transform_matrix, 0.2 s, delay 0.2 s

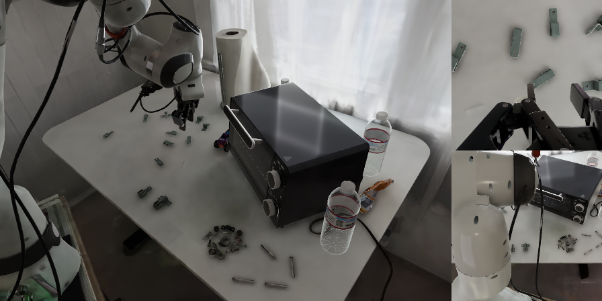R 480 297 85, -6 26 -96, 84 54 10, 46. Camera 190 -541 647, 35 70 -62, 86 -51 -9
matrix: -0.544 0.837 -0.055 0.480 0.801 0.538 0.263 0.297 0.250 0.099 -0.963 0.085; gripper: 0.046

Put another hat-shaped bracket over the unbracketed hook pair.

matrix: -0.591 0.806 -0.040 0.533 0.799 0.591 0.111 0.321 0.113 0.033 -0.993 0.058
